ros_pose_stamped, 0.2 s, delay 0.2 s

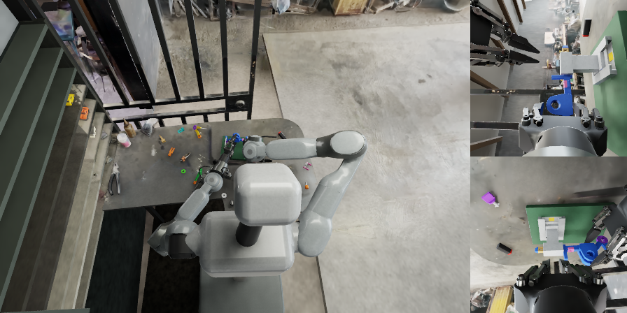R 537 -64 164, 64 -6 -76, 10 99 0, 20. L 584 20 118, 90 -44 -1, -1 0 -100, 61. Camera -184 39 1283, 49 -1 -87, -2 -100 0
right_pose: {position: {x: 0.5366, y: -0.0639, z: 0.1635}, orientation: {x: 0.050, y: 0.938, z: -0.016, w: 0.343}}
right_gripper: {position: 0.0202}
left_pose: {position: {x: 0.5838, y: 0.0200, z: 0.1179}, orientation: {x: -0.377, y: 0.602, z: -0.599, w: 0.370}}
left_gripper: {position: 0.0612}

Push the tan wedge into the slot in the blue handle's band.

right_pose: {position: {x: 0.5365, y: -0.0638, z: 0.1635}, orientation: {x: 0.050, y: 0.938, z: -0.016, w: 0.343}}
right_gripper: {position: 0.0201}
left_pose: {position: {x: 0.5729, y: 0.0250, z: 0.1181}, orientation: {x: -0.377, y: 0.601, z: -0.599, w: 0.371}}
left_gripper: {position: 0.0620}
